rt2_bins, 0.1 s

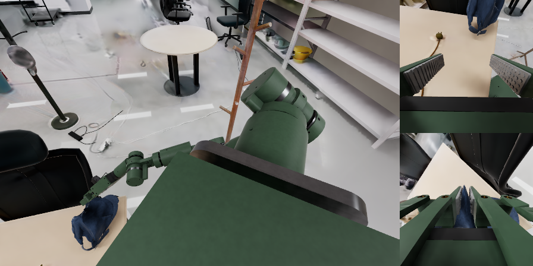R 655 -170 881, 57 49 -66, 11 -84 -53, 14. L 393 101 881, 61 -40 -69, -56 -83 -2, 85. Base. Head -65 47. Camera 75 -57 1684, 29 -63 -72, -90 -43 2

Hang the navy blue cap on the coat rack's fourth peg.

0 127 127 137 128 128 128 255 128 128 128 128 128 128 0 128 128 128 128 128
